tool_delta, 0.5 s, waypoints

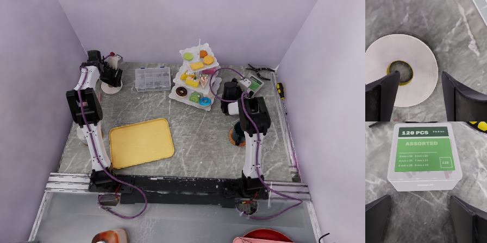R 358 948 685, 71 23 66, 68 0 -73, 83. L -368 924 730, 28 81 52, 86 2 -50, 57. Camera 972, 1 89 46, 100 -1 0

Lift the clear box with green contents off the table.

R498499503502499499506 L481505520499498499500
